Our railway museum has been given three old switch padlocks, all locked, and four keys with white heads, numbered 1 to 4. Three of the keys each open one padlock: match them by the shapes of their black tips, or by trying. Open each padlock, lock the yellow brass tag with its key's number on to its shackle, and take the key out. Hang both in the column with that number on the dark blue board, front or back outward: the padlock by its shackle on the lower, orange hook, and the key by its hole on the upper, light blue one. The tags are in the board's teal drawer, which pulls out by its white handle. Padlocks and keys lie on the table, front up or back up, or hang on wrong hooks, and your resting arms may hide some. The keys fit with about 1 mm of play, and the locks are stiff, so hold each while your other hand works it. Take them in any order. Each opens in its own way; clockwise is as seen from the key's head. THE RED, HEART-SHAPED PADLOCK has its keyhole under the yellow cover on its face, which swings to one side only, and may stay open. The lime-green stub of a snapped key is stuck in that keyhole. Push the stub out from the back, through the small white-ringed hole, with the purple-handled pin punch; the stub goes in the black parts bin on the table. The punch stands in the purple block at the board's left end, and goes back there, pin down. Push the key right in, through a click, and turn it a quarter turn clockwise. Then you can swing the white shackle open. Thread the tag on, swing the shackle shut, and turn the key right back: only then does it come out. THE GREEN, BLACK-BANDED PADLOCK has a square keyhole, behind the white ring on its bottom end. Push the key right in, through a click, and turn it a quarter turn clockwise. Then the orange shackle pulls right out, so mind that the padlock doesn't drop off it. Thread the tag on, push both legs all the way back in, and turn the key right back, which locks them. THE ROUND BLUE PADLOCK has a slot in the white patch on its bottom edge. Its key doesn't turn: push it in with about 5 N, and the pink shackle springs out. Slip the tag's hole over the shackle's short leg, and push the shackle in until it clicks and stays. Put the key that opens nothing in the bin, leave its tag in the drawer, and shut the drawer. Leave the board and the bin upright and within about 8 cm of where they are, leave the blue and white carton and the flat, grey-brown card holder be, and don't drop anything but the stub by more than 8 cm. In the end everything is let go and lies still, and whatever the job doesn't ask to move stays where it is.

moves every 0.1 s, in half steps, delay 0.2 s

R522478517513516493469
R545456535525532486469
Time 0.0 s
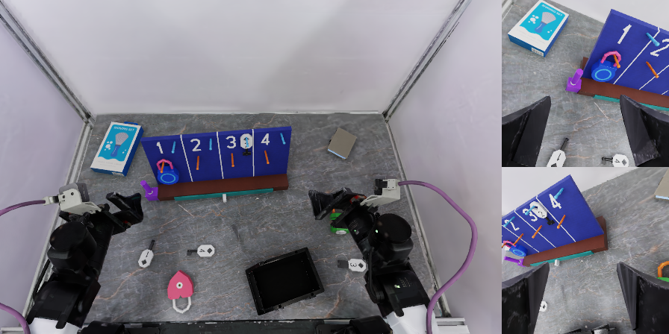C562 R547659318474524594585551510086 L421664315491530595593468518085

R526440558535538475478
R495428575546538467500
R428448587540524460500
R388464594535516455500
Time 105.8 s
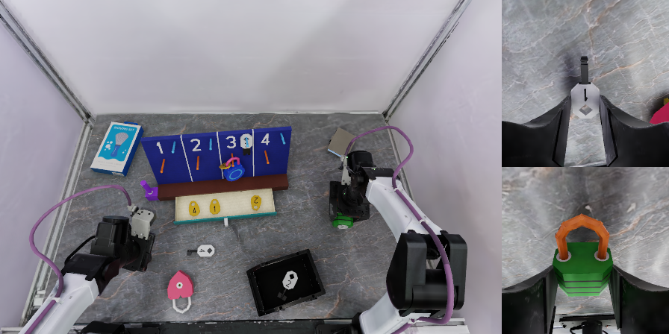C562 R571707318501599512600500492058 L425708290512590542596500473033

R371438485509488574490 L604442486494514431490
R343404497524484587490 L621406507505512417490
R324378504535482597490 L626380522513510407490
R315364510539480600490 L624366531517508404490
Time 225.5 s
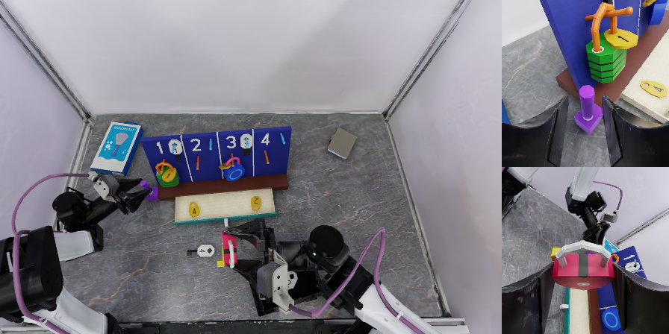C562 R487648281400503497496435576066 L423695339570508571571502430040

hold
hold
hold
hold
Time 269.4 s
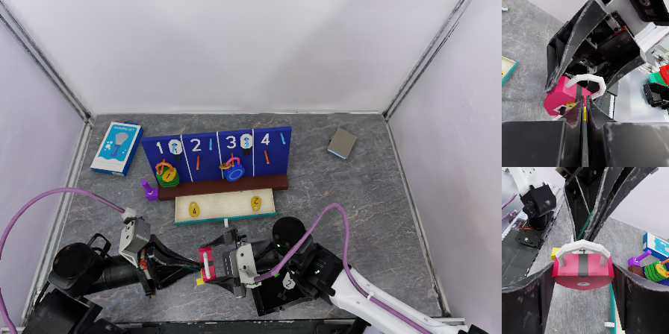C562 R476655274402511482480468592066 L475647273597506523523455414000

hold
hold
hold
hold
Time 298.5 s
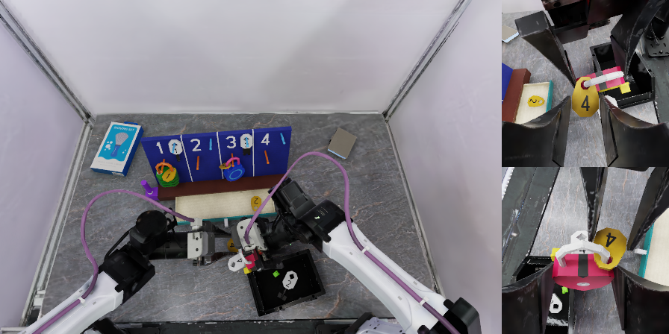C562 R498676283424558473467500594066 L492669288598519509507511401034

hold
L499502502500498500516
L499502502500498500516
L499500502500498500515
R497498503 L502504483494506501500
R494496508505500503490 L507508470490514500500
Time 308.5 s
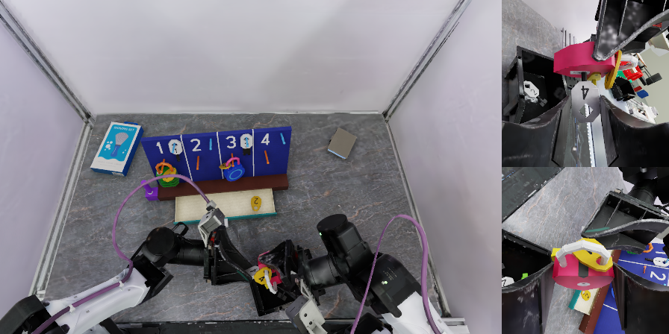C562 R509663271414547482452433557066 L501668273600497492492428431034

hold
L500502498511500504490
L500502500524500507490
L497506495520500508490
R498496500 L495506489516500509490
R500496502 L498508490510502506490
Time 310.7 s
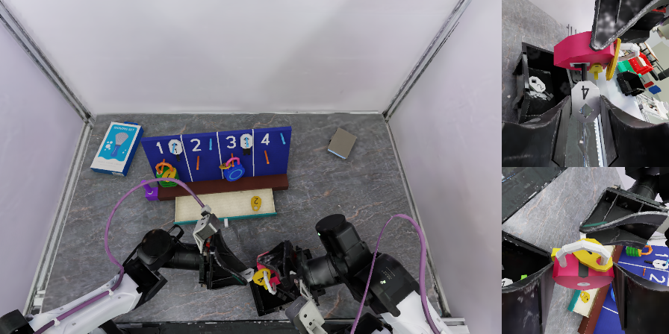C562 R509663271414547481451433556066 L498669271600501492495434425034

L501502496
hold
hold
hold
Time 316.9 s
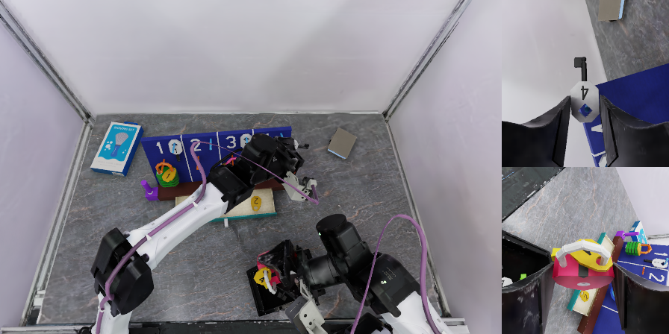C562 R509663271413547482452432556066 L528662352574542552475589462034

hold
hold
L500504500
L500504500
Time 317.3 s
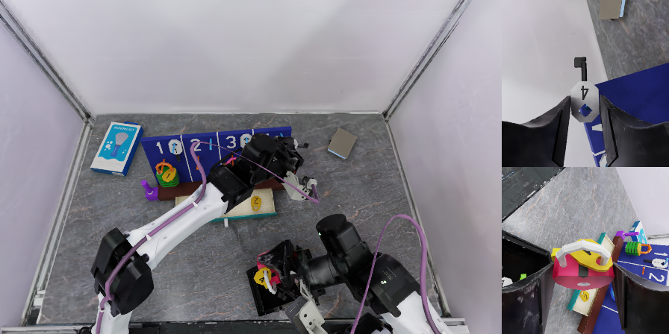C562 R509663271413547482452432556066 L528662352574542553476590463034

L500504500
L500504498
L501506504
L500510508
L500506508
L503502503
L504494499
L504494499
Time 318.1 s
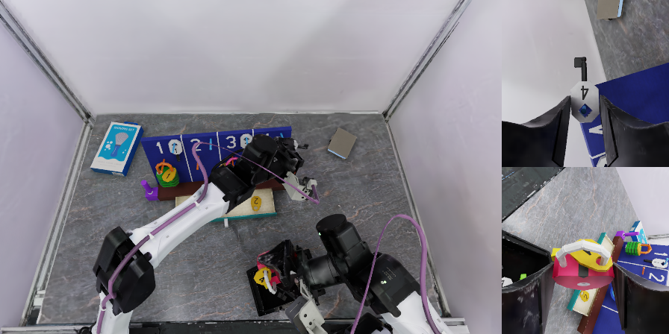C562 R509663271413547482452432556066 L529663353573543553475589462034

L502494500
L502494500
L502494500
L502496500
L502494500
L502494500
L502496500
L502496500
L502496500
L502496500
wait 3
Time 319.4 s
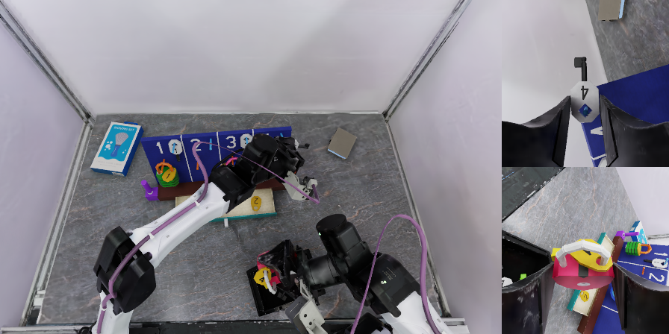C562 R509663271413547482452432556066 L529663353574542552475590463034

hold
L497504507500498500490
L495506513
L495510522
L494510526
L497508521
L498506517
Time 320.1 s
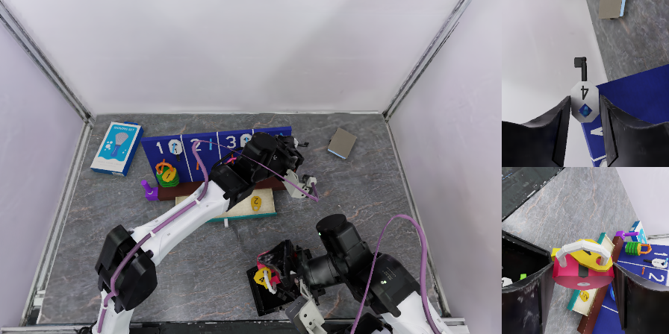C562 R509663271413547482452432556066 L528664355574542553476589462034

L501506512
L501506512
L500508510
L499512506
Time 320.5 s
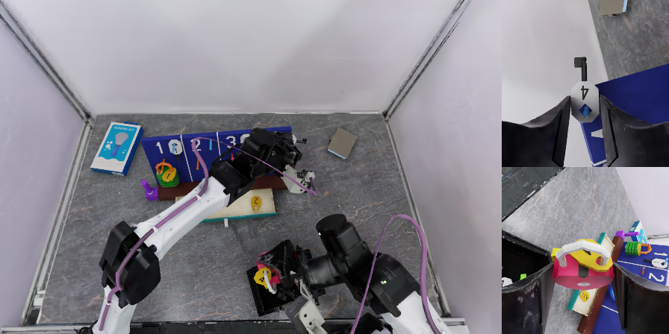C562 R509663271413547482452432556066 L528665358574542553477590462034

L499514502
L500510500
L500510500
L500510500
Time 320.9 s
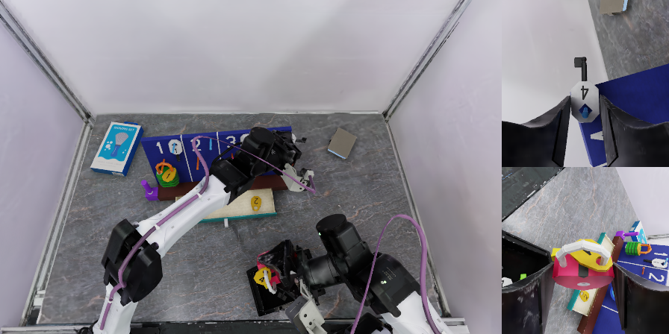C562 R509663271413547482452432556066 L528665359574542553477590462034

L500510500
L500510500
L500510500
L498508500
L500508500
L500506500
L500504500
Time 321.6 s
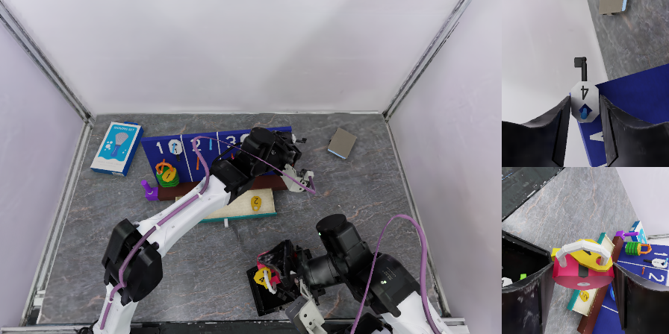C562 R509663271413547482452432556066 L528666359574542553476590463034

hold
hold
hold
hold
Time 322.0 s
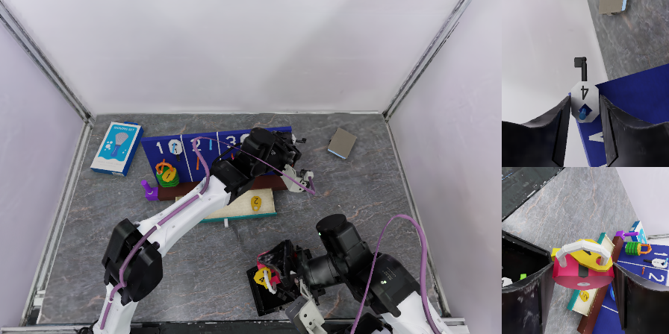C562 R509663271413547482452432556066 L528666359574542553476590463034

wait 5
L500502498500498502521
L500502498500498502521
L498502500500498502521
L495500503
L495498503
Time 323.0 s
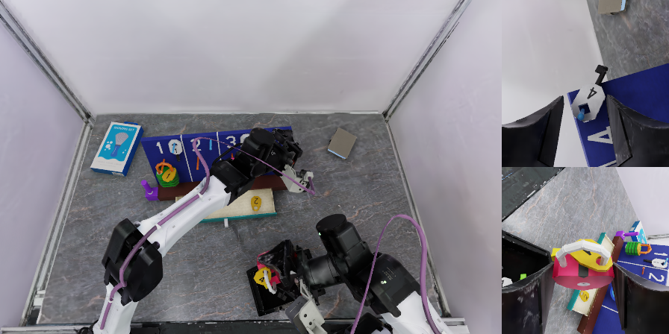C562 R509663271413547482452432556066 L528667359574542553476590463054

L499498502
L498498500
hold
hold
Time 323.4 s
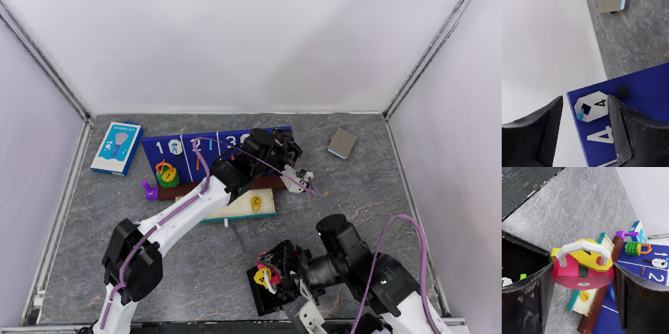C562 R509663271413547482452432556066 L528667359573542554476590463054

hold
hold
L492490483
L487480468
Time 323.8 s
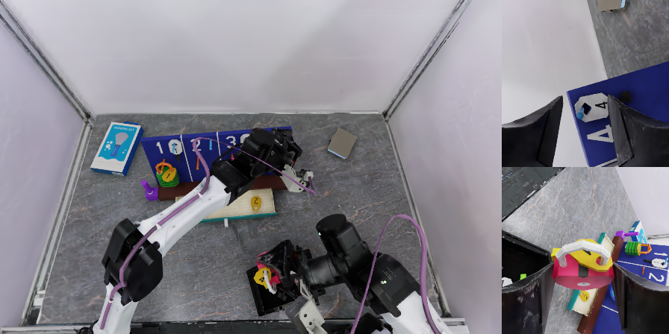C562 R509663271413547482452432556066 L528667360573542554476590463054

L479466454
L477426446506500492500
R504504501502500500490 L484410458500490473460
R508508500503500497490 L497398480495480452460
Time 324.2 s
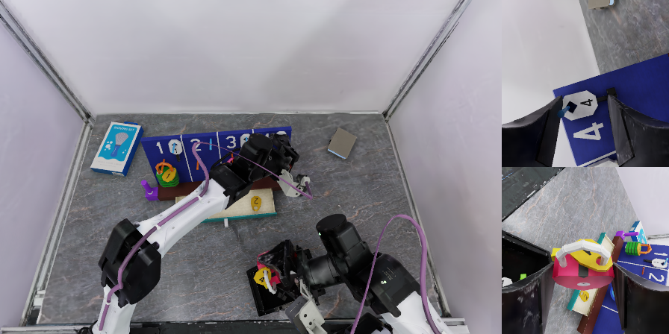C562 R509663271413547482452432556066 L524670356571545554473588462055

R519514510507504494490 L487446472468458433460
R529522520508510492490 L470510451439442424484
R545528537510518490490 L450554415420430422491
R556536547509526486490 L441558395416422419500
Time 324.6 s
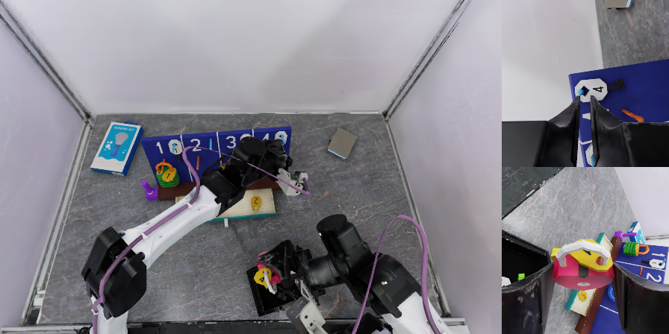C562 R509662272413547484452430553066 L520669353569539561496586449000

R558542548506530482490 L436542392421414418500
R558546546504530481490 L435582379411414424500
R555546545502530481490 L434582394422404428500
R554546547502532481490 L426564410430396430500
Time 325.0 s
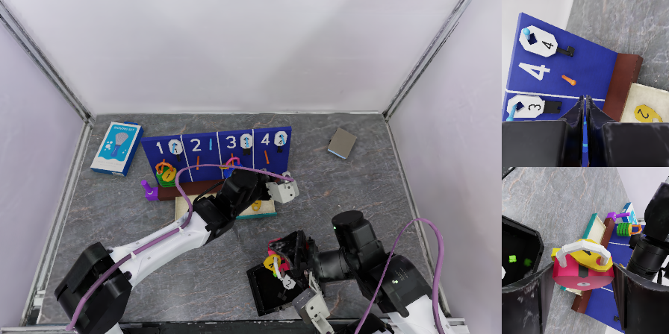C562 R516662281413549500459427554066 L508686334554547570548551428000

R552542546502532481490 L416544421445386433500
R550538548504532483490 L413532426457382436500
R549532552506534482490 L406530431472378443500
R550530556507536484490 L398536431482376451500
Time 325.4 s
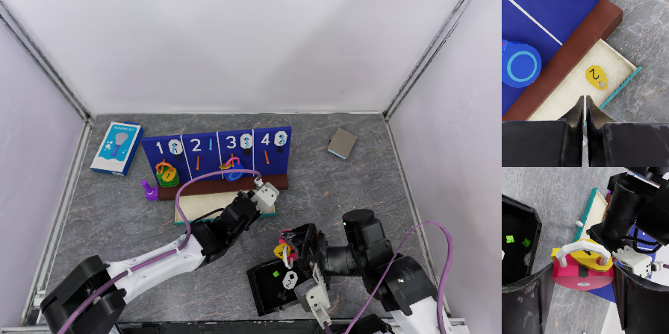C562 R522664286416554511461427557066 L498697322533557575584519449000

R544526549503534485490 L405534436494392466500
R539524544503532487490 L414530438504408481500
R528522531500522490490 L448516452508442492500
R519520520500516492490 L476508467508466498500
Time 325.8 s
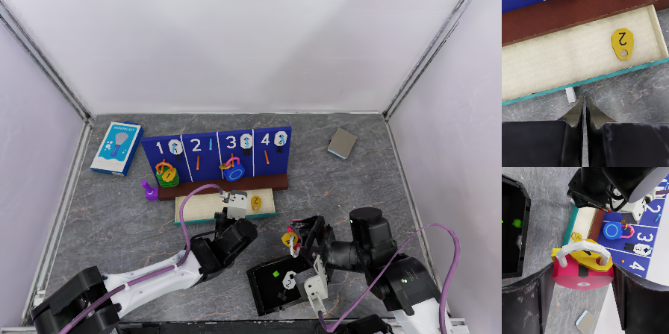C562 R527665293422557525466427559066 L485706310501560580600501498000

R515520513498512492490 L488514482506482501500
R515520511499510494490 L490526492505488503500
R514520509499508494490 L488536494503492505500
R512520509499508494490 L491540496503494503500
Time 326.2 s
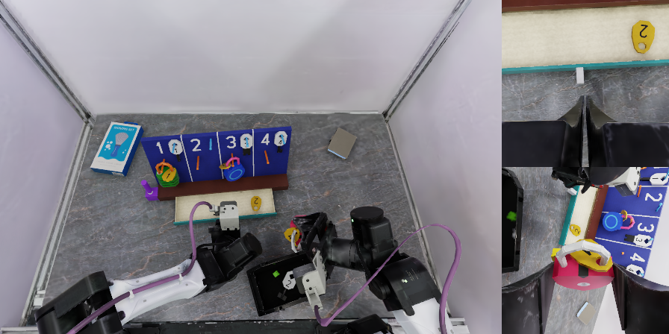C562 R527665294423557527467427560066 L484708307495559580600500507000

R512520507499506494490 L496524499504494501500
R512520506497506495490 L500508502506494499500
R509514504497504497490 L502496501508494498500
R505508505 L500494502506496501500
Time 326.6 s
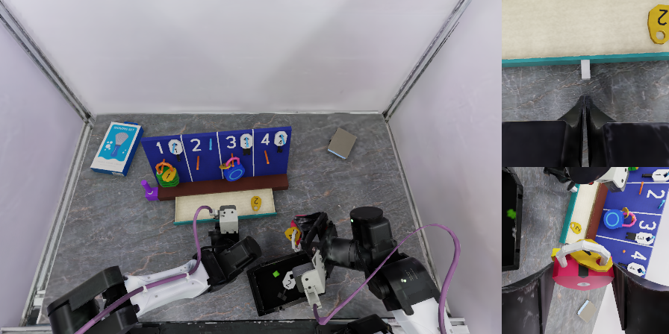C562 R528667294424559528466428560066 L483713307494560580600501507000

R503504503 L498494500506496501500
L498496500506496501500
L498496499504496501500
hold
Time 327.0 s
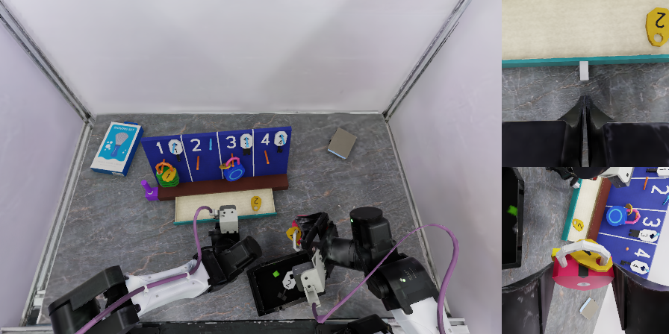C562 R529667295425559529467428561066 L484712307493559581600500508000

L496500499
L496502499
L496504499
L498504499
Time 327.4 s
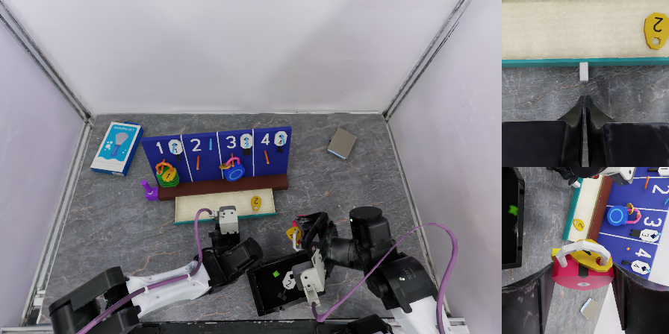C562 R529668295425560529467428561066 L484712307492557582600499510000

hold
hold
hold
hold
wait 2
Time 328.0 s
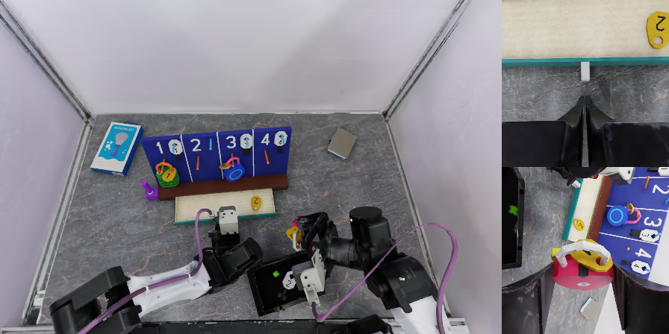C562 R529668295425560529467428561066 L483712307492558581600500510000

hold
L499498523
L498498544
L496496564
L504492579
L513486583503506493500
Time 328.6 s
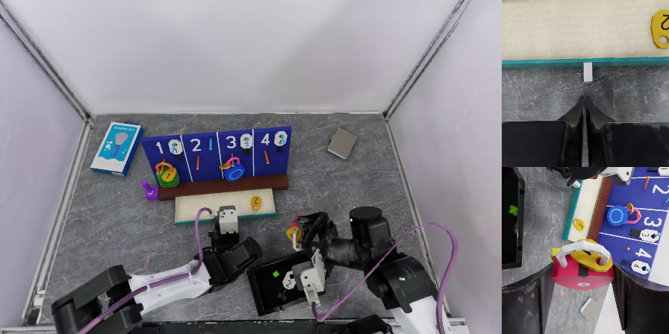C562 R529668295425560529467428561066 L480714311488558580599504512000

L519484582503508493500
L524484560504510491500
L530482559506510488500
L529482555505508487500
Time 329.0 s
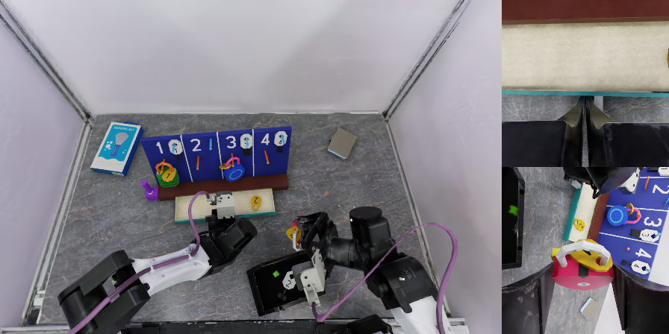C562 R529668295425560529467428561066 L478714320486559580599506513000

L526482560505506487500
L529482555505506485500
L531480546505508485500
L532480540505508487500
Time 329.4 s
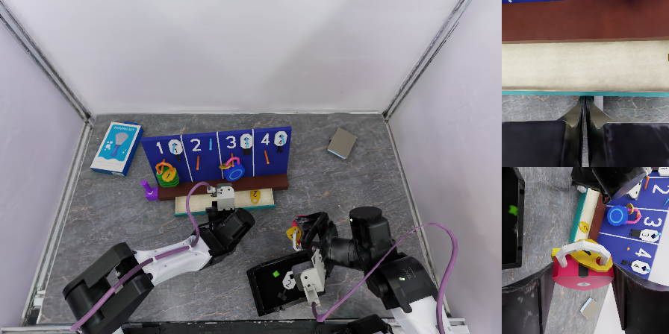C562 R529668295425560529467428561066 L478714325486559580599507513000

L530482540505508487500
L530480542507508484500
L532480542507508484500
L532480542507508484500
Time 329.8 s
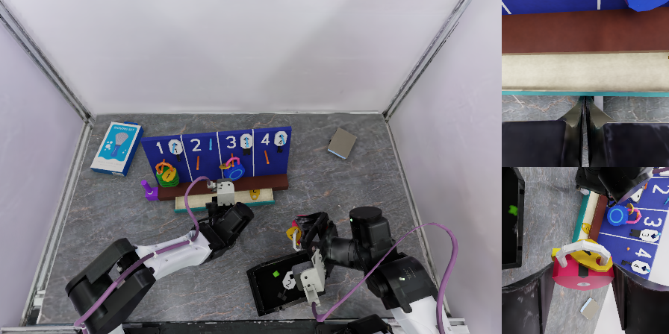C562 R529668295425560529467428561066 L477714327486559580599508512000

L531480538507506484500
L532480532507506484500
L533480527507506484500
L533480525505506485500
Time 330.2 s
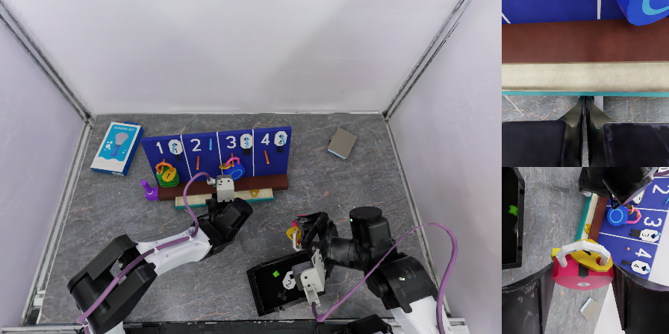C562 R529668295425560529467428561066 L477714330486559580599508512000

L531480526505506485500
L532480523507506484500
L531482519505506485500
L528482516507506486500
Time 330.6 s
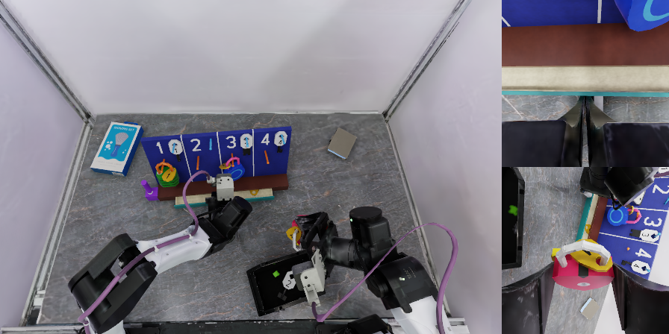C562 R529668295425560529467428561066 L477714331486559579599507512000

L526482515507504488500
L525482513507504488500
L525484509506504488500
L525484509506504488500
